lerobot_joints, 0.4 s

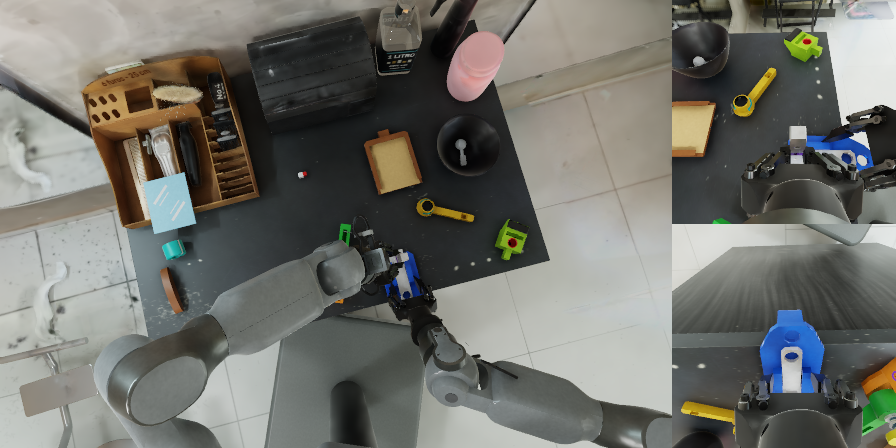R joints 23 39 -67 129 -50 21 -67, 443 -48 22, 53 22 -82, -38 92 0, 54. L joints 115 69 -68 -100 -108 20 13, 493 -30 64, 21 -51 -83, -92 -39 1, 18. Camera 421 114 1150, 12 1 -99, 14 -99 1
{"right_j1.pos": 23.3, "right_j2.pos": 39.4, "right_j3.pos": -66.8, "right_j4.pos": 129.2, "right_j5.pos": -50.0, "right_j6.pos": 21.1, "right_j7.pos": -67.4, "right_grip.pos": 60, "left_j1.pos": 114.5, "left_j2.pos": 68.7, "left_j3.pos": -68.2, "left_j4.pos": -100.5, "left_j5.pos": -108.1, "left_j6.pos": 20.5, "left_j7.pos": 12.5, "left_grip.pos": 20}

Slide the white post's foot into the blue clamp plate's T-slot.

{"right_j1.pos": 23.1, "right_j2.pos": 39.4, "right_j3.pos": -67.1, "right_j4.pos": 128.9, "right_j5.pos": -49.7, "right_j6.pos": 21.4, "right_j7.pos": -67.5, "right_grip.pos": 44, "left_j1.pos": 114.4, "left_j2.pos": 68.7, "left_j3.pos": -68.4, "left_j4.pos": -101.8, "left_j5.pos": -108.7, "left_j6.pos": 20.5, "left_j7.pos": 11.6, "left_grip.pos": 5}
